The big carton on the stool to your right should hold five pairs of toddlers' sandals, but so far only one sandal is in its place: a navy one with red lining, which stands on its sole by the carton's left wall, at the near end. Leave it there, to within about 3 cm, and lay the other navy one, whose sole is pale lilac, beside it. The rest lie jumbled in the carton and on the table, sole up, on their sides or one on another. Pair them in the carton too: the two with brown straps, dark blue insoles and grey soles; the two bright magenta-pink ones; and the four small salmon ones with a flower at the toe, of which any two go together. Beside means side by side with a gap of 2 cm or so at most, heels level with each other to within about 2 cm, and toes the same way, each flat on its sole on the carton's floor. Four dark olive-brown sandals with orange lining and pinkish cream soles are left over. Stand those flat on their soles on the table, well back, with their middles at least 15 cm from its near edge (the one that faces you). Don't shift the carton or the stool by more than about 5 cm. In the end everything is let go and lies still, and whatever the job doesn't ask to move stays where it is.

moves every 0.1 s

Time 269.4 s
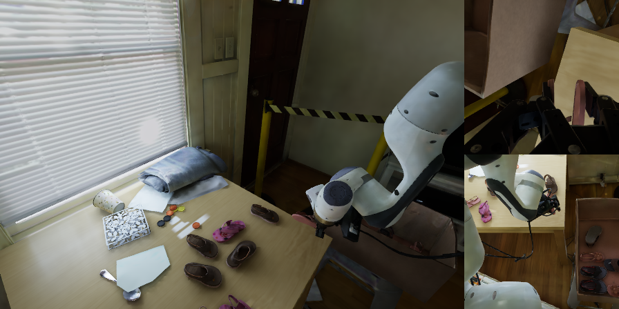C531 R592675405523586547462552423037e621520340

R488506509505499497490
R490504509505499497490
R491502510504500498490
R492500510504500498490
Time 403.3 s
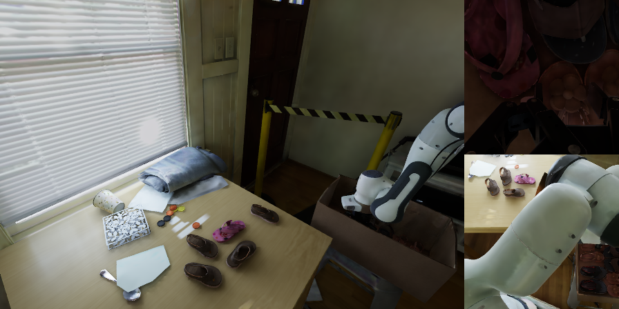C531 R651718427510599496553492415053e669553383

R500498500
R500498499
R500498498
R500498498
R500498498
R500498498
R500498498
R500498498
R500498498
R500498498
R500498498
R500498498
R500498499
R500498499
R500497500
R500498500
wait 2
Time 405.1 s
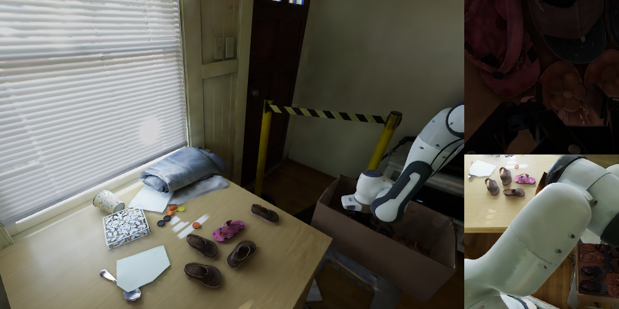C531 R651717427510599496553492416053e669553382

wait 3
R500490500
R499480500
R498463500
R498450499
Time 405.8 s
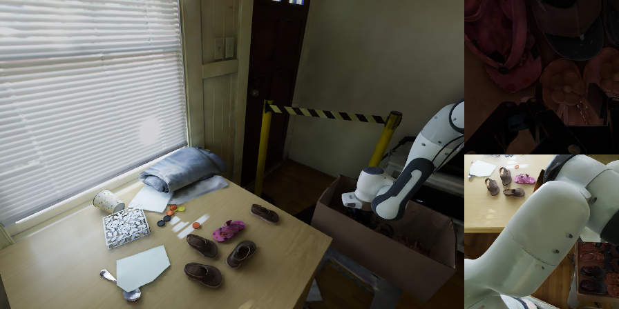C531 R650712428509600497553493416053e669548381

R500440498500503500500
R502435496500506501500
R504428495501512502500
R504423493502517503500
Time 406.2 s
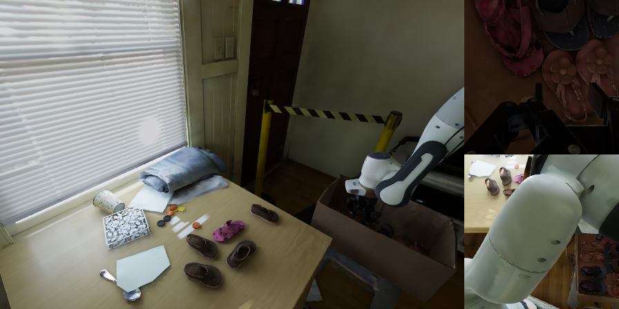C531 R649695430507600499547495412053e671534376

R501419492503520503500
R498417491503521503500
R482423488503522503500
R469429487503522504500
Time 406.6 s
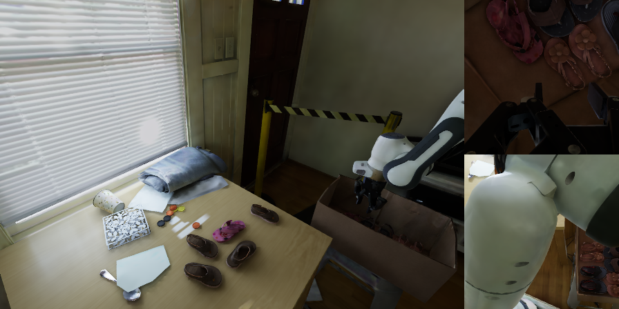C531 R647675429504600501530500405053e674519367

R460447486503522504500
R457462487503521504500
R462475490502519503500
R461484493502517503500
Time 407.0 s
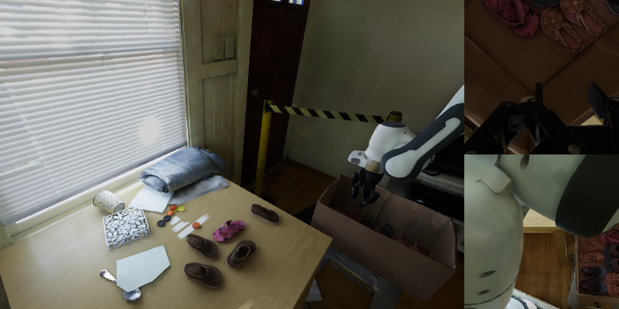C531 R633661424500600504507504400053e669509357

R458488496502516503500
R455489498503516504500
R465491501503512503500
R464492503503512504500
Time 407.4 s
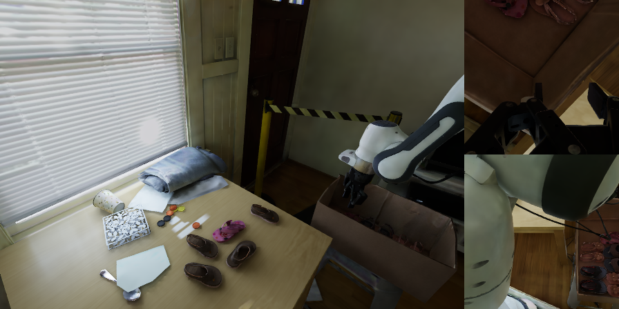C531 R621659420498600505493504400053e664508355

R462494504504512504500
R457495504504513504500
R465496506504510503500
R462497507503510503500
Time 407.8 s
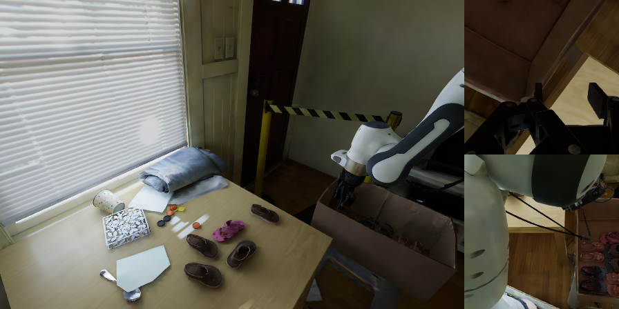C531 R610658417496600506482505402053e659508354

R459497508503511504500
R453498509504513504500
R461500510503510504500
R459502509503510504500e481511506
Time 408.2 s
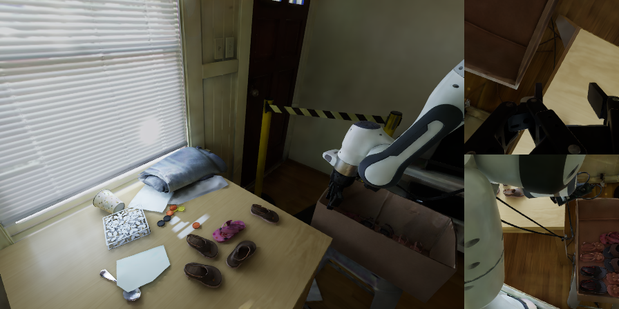C531 R599657415494599509471507405053e653508352

R456504509503511505500
R451505510503512505500
R460507511502509504500
R457507510502509504500
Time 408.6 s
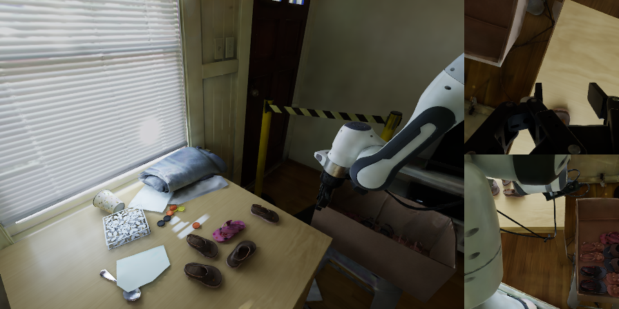C531 R588656413492599510461506408053e649509351

R455507510502510504500
R450507509502512505500
R457507510502509504500
R455508509502510504500
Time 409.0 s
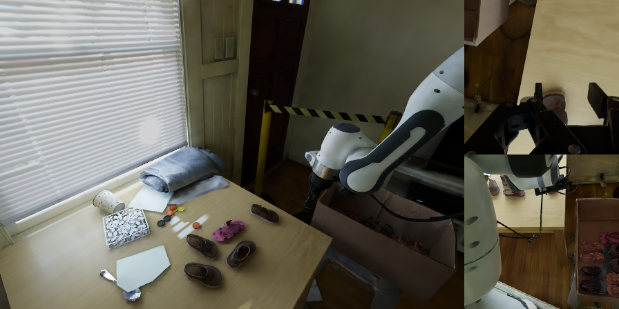C531 R576656411490599512452506412053e643511351

R454508510502511505500
R449508509502513505500
R458508509502510504500
R456509509502510505500
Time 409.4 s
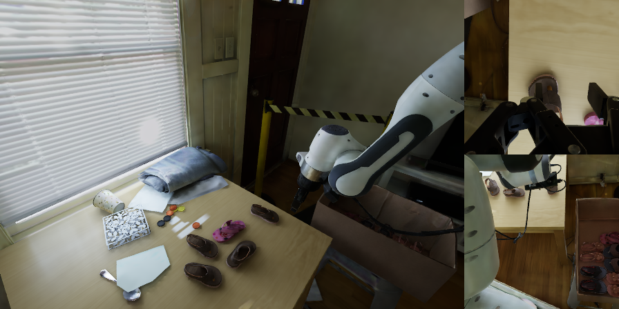C531 R565656409488598514442504418053e637513349

R454509508502511505500
R448510508502513506500
R457510509502510505500
R455511508501511505500
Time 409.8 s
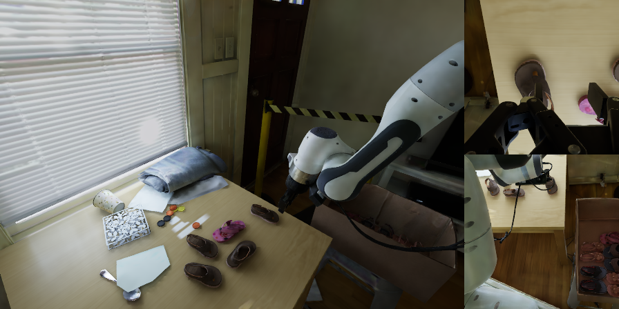C531 R553656407485598516434502425053e631516347

R453511509501512505500
R448511508501514506500
R457511509502510504500
R455513507501509503500
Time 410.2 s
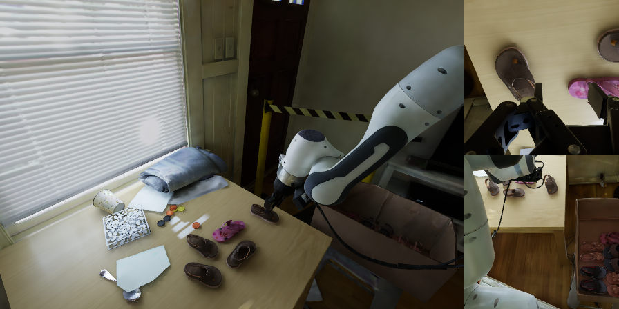C531 R541656406482597518425499434053e625520345

R454514507501509503500
R449515507501510503500
R459515507501507502500
R458516506501508502500
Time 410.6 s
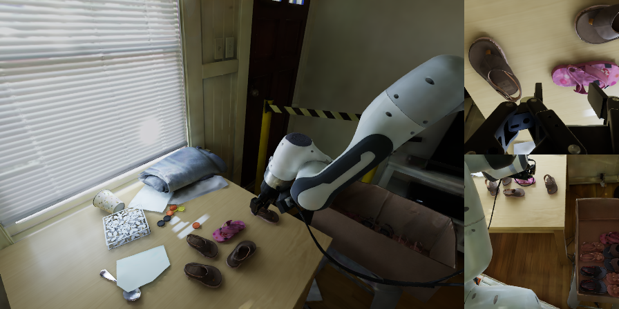C531 R529657404480596519420495440053e619525343

R456517506500509502500
R452518506500510502500
R460517506500508501500
R458518506501508502500
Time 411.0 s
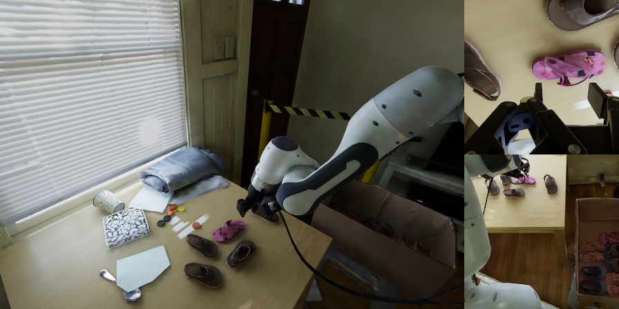C531 R518659402478595520415492447053e614531342

R460519506501509502500
R460519507501509502500
R467518507500507501500
R471517507500506501500
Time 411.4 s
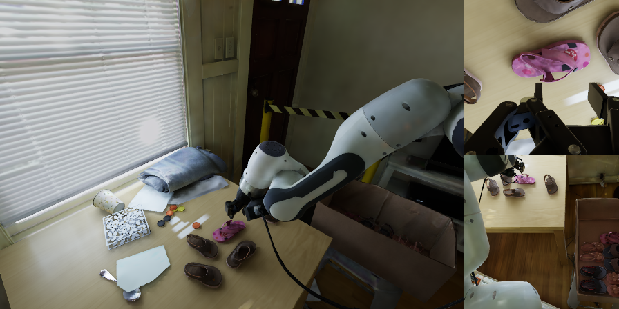C531 R509660401477595522412489454053e609537340

R475516508501505501500
R479515508501505500500
R481515507501504500500
R483514506501504500500
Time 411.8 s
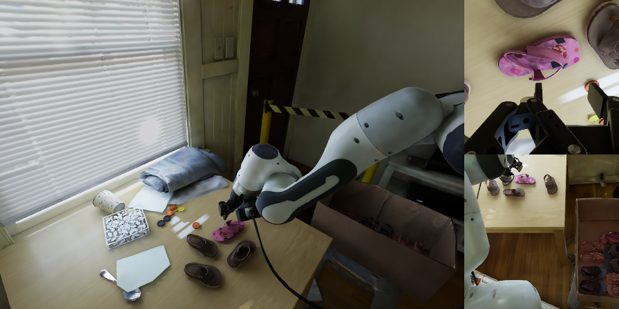C531 R503661401476594523410487458053e607541339

R487513507
R488513507
R489513507500502499500
R488513506500503499500
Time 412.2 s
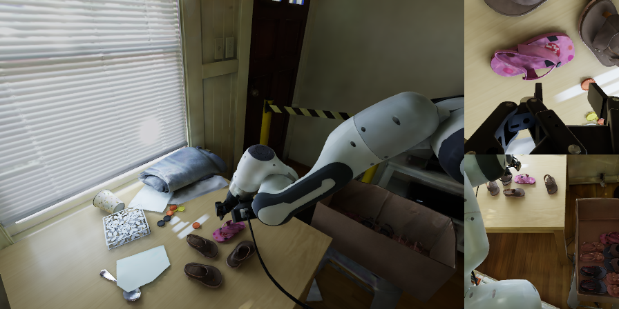C531 R500662401475594523409486460053e605544338

R490513506
R492513506
R495513506
R497512506
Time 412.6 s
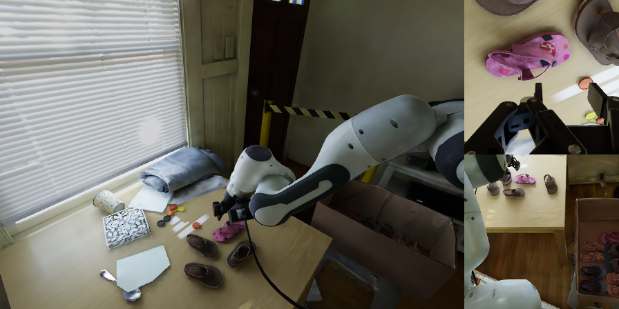C531 R499662401475594523409485462053e605546338

R498512506
R498511506
R497510506
R497506504
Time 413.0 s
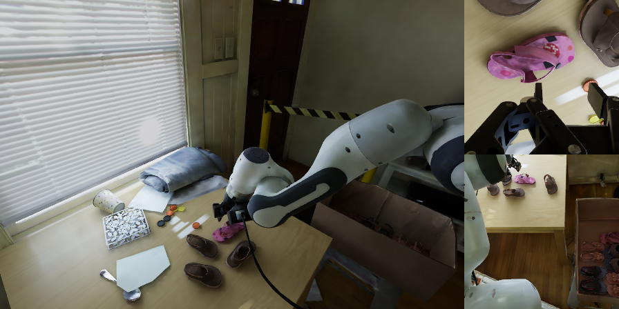C531 R499665402477594523408487462053e604548338

R497502503
R498499502
R499498501
R501498500
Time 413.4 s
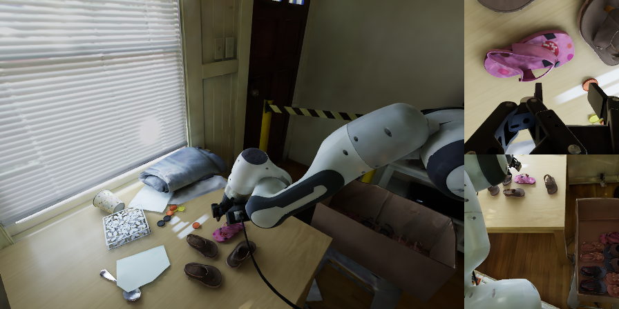C531 R498665403477594524408487462053e603550338

R502499499
R502500499
R502500499
R502500499
R502500499
R502500499
R502500499
R502500499
R502500499
R502499499
R502499499
R501498499
R501498500
R501497500
R500497500
R499506501
R498515502500498500500
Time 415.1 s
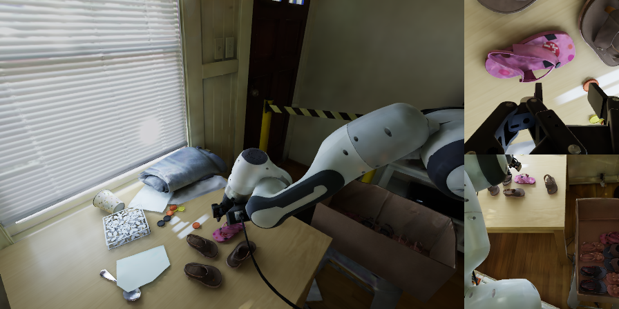C531 R498666402477594524408487462053e603550338

R496526504
R494535507500497501500
R491538509501497501500
R487536510501497502500
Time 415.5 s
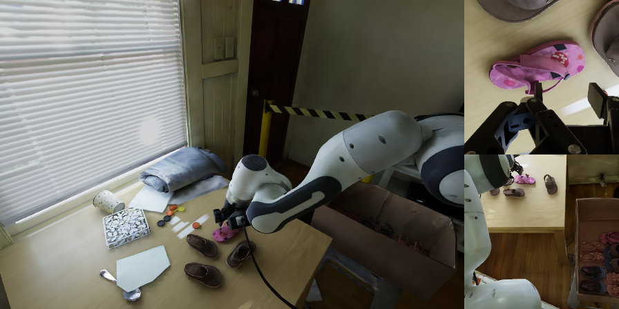C531 R500673402479595523409489461053e603554339

R483533510501498503500
R482529510501498503500
R483523509501498503500
R485521509500498503500
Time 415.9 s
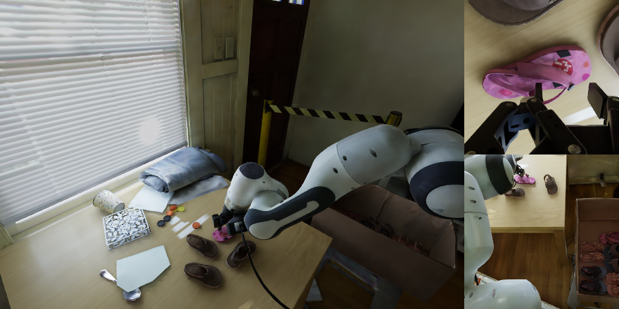C531 R498679404478595524409489460053e602561340

R486519508500499503500
R487518508
R489517507
R490514505
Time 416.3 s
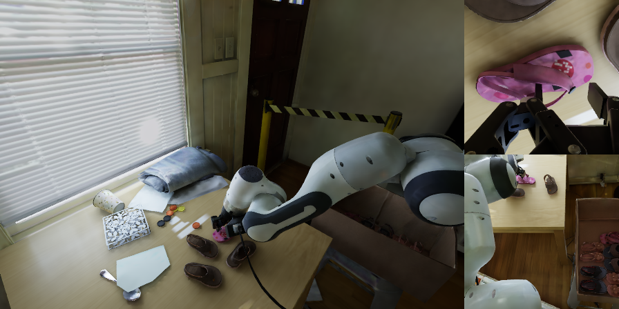C531 R497683405477594524409488460053e602566340

R491514504
R491515504
R491515504
R492513504
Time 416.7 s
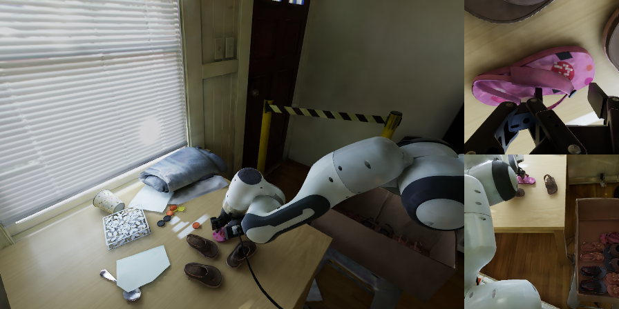C531 R496684405477594524409488460053e602569341

R493511504
R494509503
R494508503
R494507503
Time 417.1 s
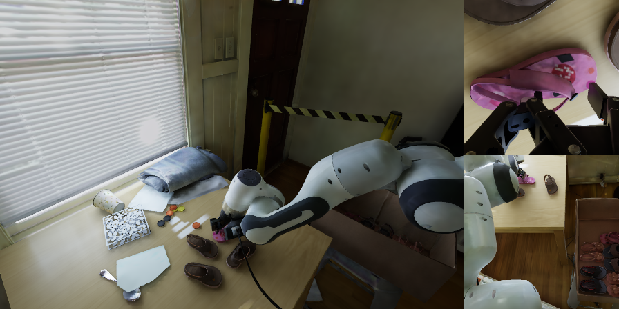C531 R496686405477594524409488460053e602571341

R494505503
R493501503500499502460
R493498502500499502460
R494496501501500501460
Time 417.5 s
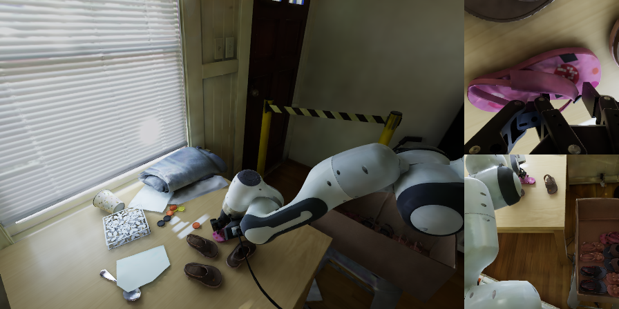C531 R496687406476594523410487459036e603574342

R495497499500500501460
R497499498500500500469
R499500498500500500477
R500500498500500500479
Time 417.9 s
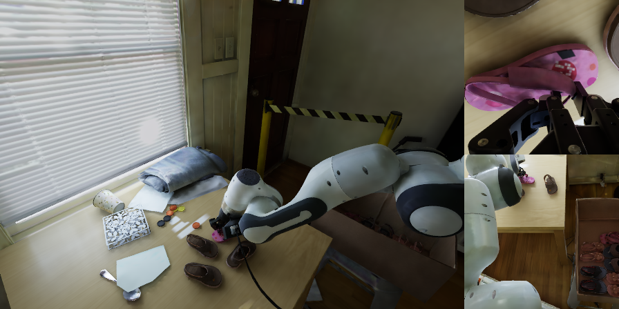C531 R494687406476594523410487459020e603574342

R501501499500500500480
R501501499500500500480
R501501499
R501501499
R502501499
R502501499
R502501499
R502501499
R502501499
R502501499
R502501499
R502501499
R502501499
R502501499
R503491498
R504481497
R512467498
R520453499
R536443503501499499490
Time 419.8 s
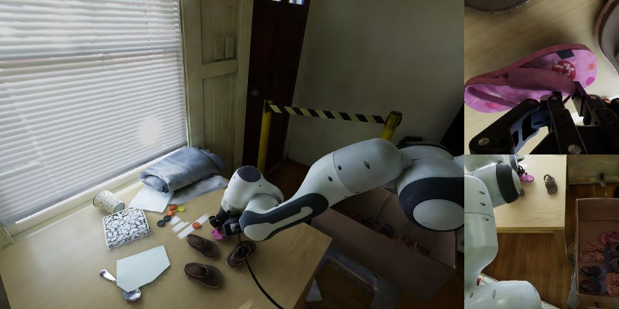C531 R494682406474594523410485459019e603569342

R552439507501498498490
R569440510501497497490
R562455506501497497490
R568456504501497497490
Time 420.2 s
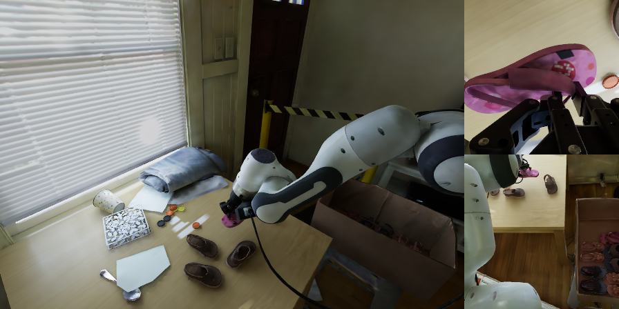C531 R505669412475594524411487457019e607550344

R565462500501496497490
R564464500501496498490
R564465501501496498490
R551470498501497499490
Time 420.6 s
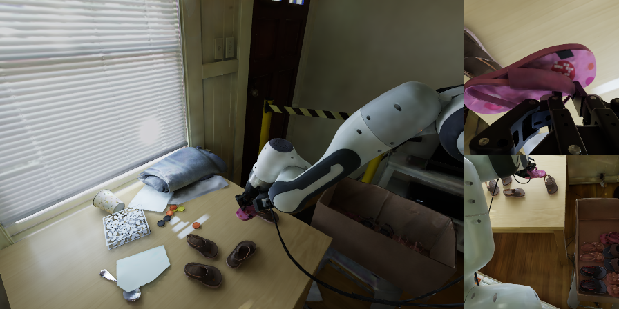C531 R519663415476594523411489455019e612538346

R551472498501497499490
R551473499501496499490
R555474501501496500490
R546476501501497500490
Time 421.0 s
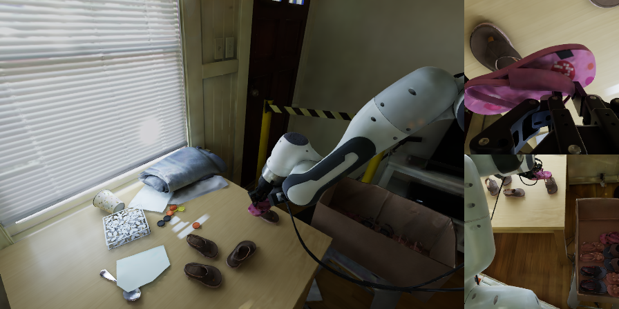C531 R531659417477595522412489454018e618530347

R549477502502497500490
R550477502502496500490
R554478502502495500490
R545479500502496500490
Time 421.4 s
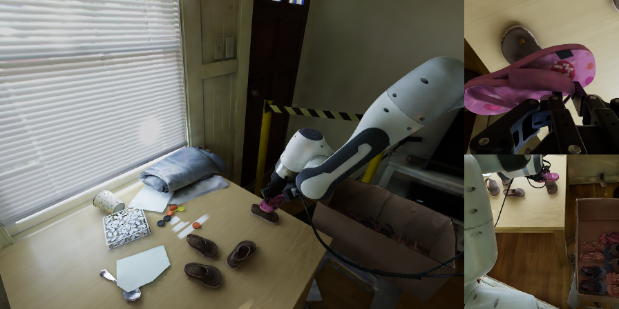C531 R542657420477595522413490452018e625525350

R547480501502496500490
R549480501503496500490
R553481502503496499490
R545482500502496500490
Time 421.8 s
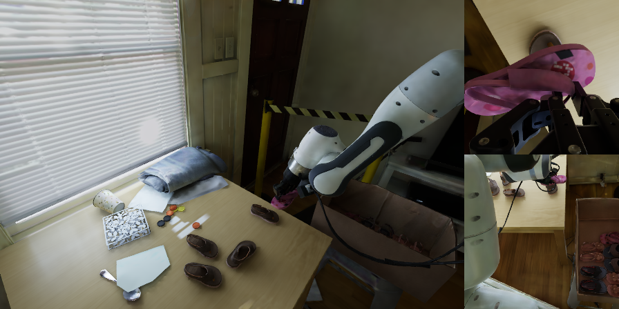C531 R554656423477595522414491450018e631521352

R546482501502496500490
R547483501502496500490
R553483503503496500490
R543484501503497500490
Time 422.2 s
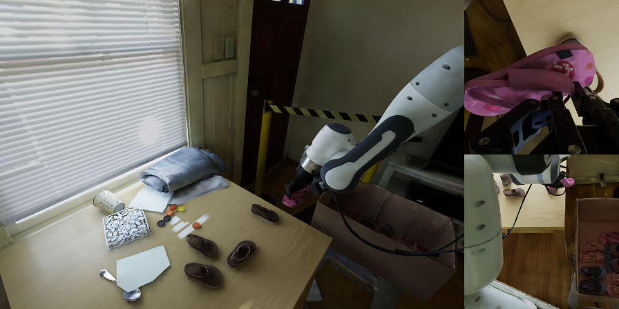C531 R565656426477595521415491448018e637518354

R545484501503497500490
R546484501503496500490
R550484502503496500490
R542484501503496500490
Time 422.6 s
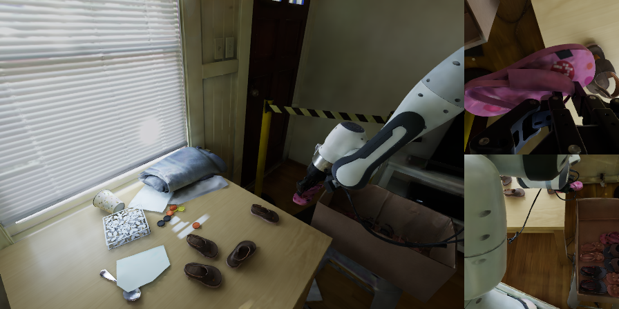C531 R577655429477595521416492446018e644516356

R544484501503496500490
R545484501503496500490
R550485502503496500490
R542485501503497499490
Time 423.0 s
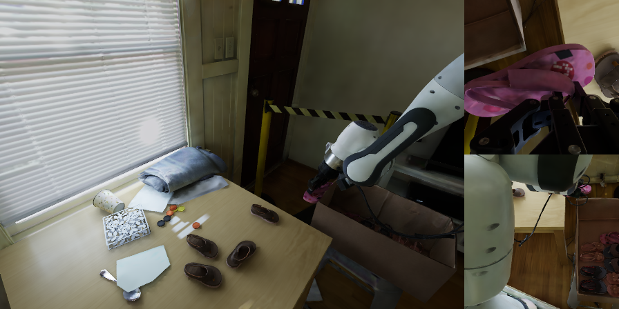C531 R588655432477595521417492444018e652514358

R544485502503497499490
R544485501504496499490
R548484502504496499490
R540485500504497500490
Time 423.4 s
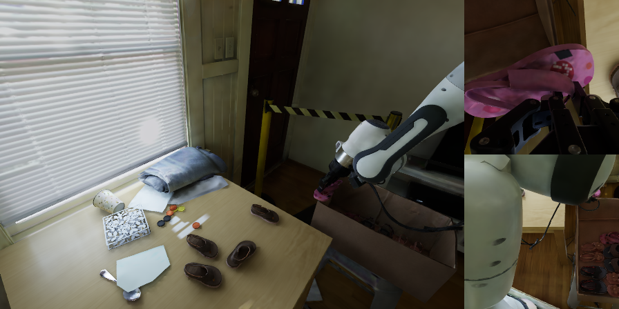C531 R600655435477595521419493442018e659513360

R543485501503497499490
R544486502503496499490
R549486503504496499490
R540487501503496499490
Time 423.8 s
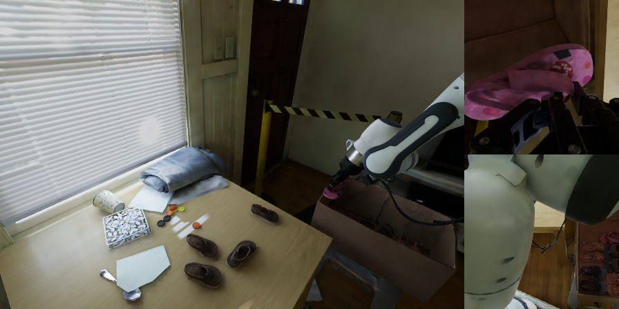C531 R611655438476595521420493441017e667513361

R542490501503496498490
R542492502503496498490
R546495503503496498485
R537495501503496498486
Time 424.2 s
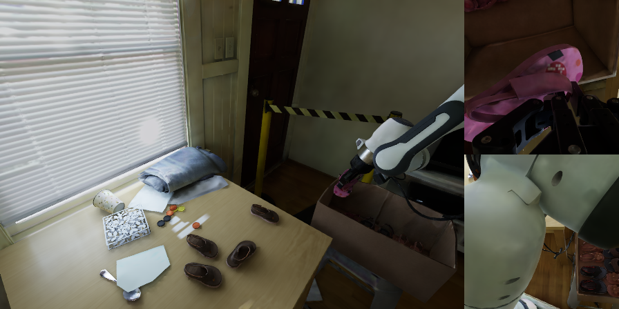C531 R623655441476595522421494439013e675513362

R537502503503496498488
R536509505502495498488
R538515508502495498489
R529512508502496499490
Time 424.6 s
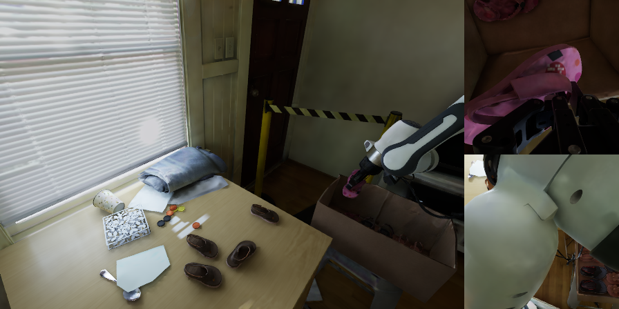C531 R634658443477595521423496436012e680515363

R523519511503496499490
R517526513503495499490
R515534516504495499490
R512527514504496499490
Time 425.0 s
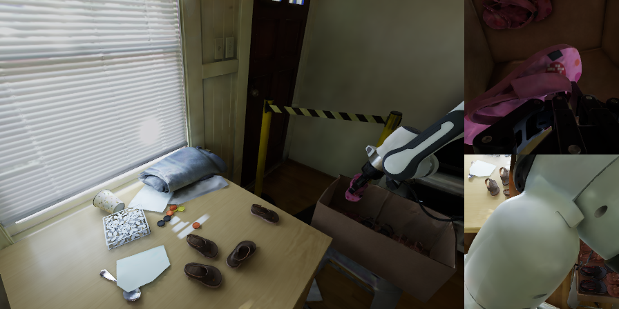C531 R639667445477595520425496434012e684521368

R506531514504497499490
R499534514504496499490
R494538515504496498490
R494530513504496498490
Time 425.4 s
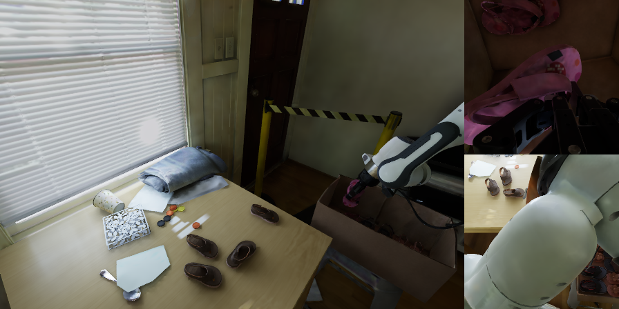C531 R639678448477595520426496432011e684530373

R493531514504497498490
R494530514505497498490
R496528514505497498490
R497522512505497499490e493524511
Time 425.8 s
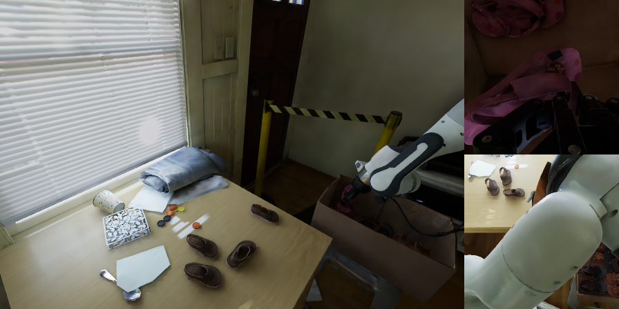C531 R636688449477595520428497431011e680538378

R498519512504497499490
R499515511504498499490
R500512511504498499490
R500509509504498498490
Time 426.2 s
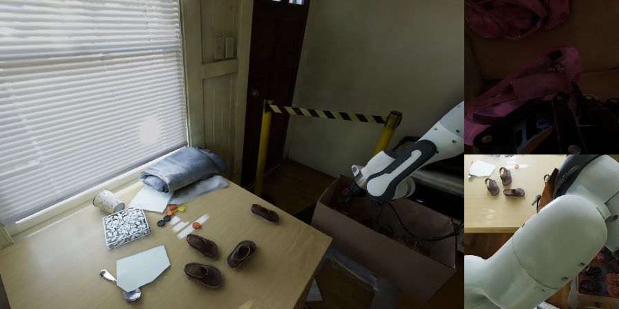C531 R635694451476595520429497430011e680545380

R499506508504498498490
R500503507504499498490
R500502507504499499490
R501502506504499499490
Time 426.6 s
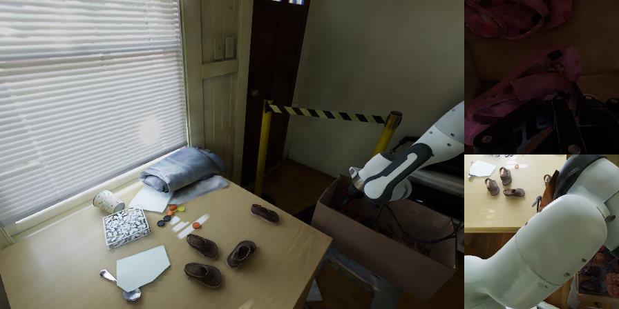C531 R634697452477595520429498429011e679548381

R501503506504499499490
R501501506504499499490
R501499505503499499490
R502496505503499499490
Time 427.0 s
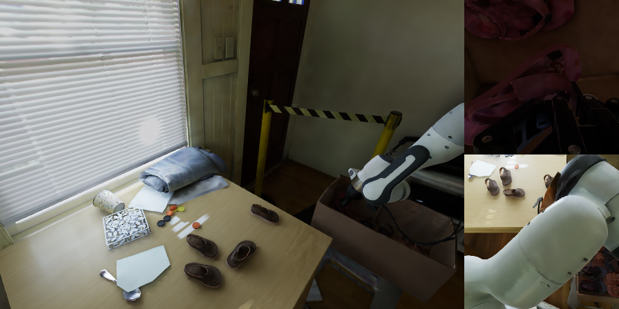C531 R634699452477595520429498429011e678550382

R503495504503499499490
R503494503503499499490
R502494503503498499490
R502494502503499499490
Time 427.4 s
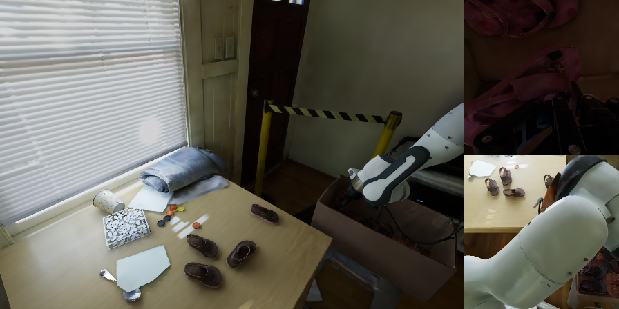C531 R634699453476595522430499428011e678550382

R502495501
R501496499
R501496498
R500496497
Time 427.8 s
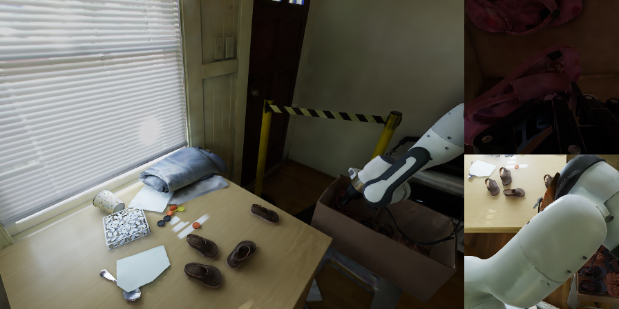C531 R634699454477594523430500428011e678550382

R501496497
R501497497
R502497497
R501498497
